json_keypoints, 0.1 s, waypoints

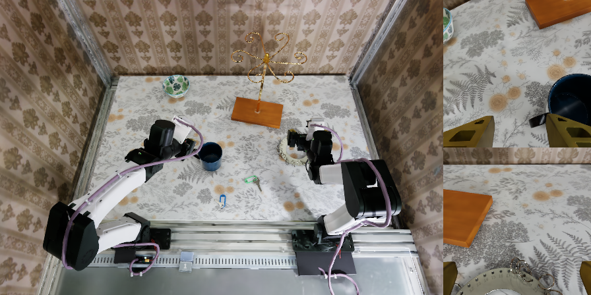R 388 -287 93, 91 -1 -41, -1 -100 0, 93. L 310 159 167, 71 -32 -63, -49 -86 -11, 37. Camera -178 12 966, 49 2 -87, 2 -100 -2
{"right": {"points": [278.0, -286.2, 141.4, 388.0, -230.5, 92.4, 387.4, -343.5, 92.8]}, "left": {"points": [225.2, 197.4, 243.0, 296.2, 134.4, 164.4, 324.0, 183.4, 170.6]}}

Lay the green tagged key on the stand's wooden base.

{"left": {"points": [218.1, 152.6, 246.9, 269.4, 83.2, 158.9, 304.7, 127.0, 163.0]}}
